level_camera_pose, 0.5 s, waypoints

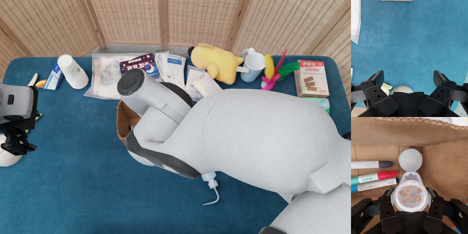R -4 767 265, 27 96 2, 96 -27 10, 53. L -371 614 197, 2 100 1, 11 1 -99, 85. Camera 872, 1 93 36, 100 -1 0
R499692316527596502596473510053 L407653299502600501511501401085

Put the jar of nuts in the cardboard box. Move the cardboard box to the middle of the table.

R499692316527596503596473510013 L405654299500600500509500400085
